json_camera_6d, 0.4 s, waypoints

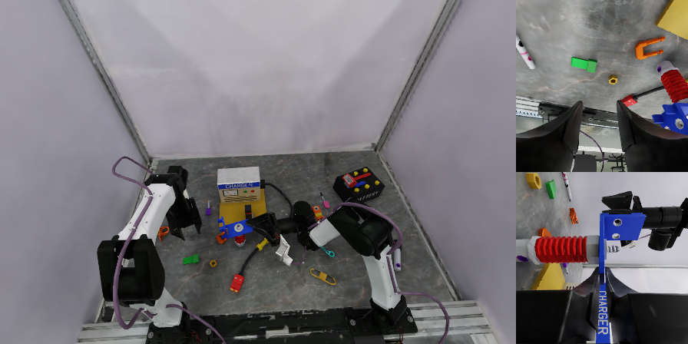R -27 188 852, -97 20 -16, 0 -63 -77, 6. L -231 205 823, 1 61 79, 91 -33 25, 48. Camera 893, -2 -66 -76
{"right": {"position": [-0.027, 0.188, 0.852], "rotation": [0.253, 0.748, -0.614, -0.004, -0.634, -0.773], "gripper": 0.006}, "left": {"position": [-0.231, 0.205, 0.823], "rotation": [-0.418, -0.715, 0.561, 0.908, -0.334, 0.251], "gripper": 0.048}}

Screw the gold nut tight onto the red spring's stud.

{"right": {"position": [-0.027, 0.188, 0.853], "rotation": [0.253, 0.748, -0.614, -0.004, -0.634, -0.774], "gripper": 0.000}, "left": {"position": [-0.213, 0.257, 0.835], "rotation": [-0.521, -0.646, 0.558, 0.853, -0.408, 0.325], "gripper": 0.043}}
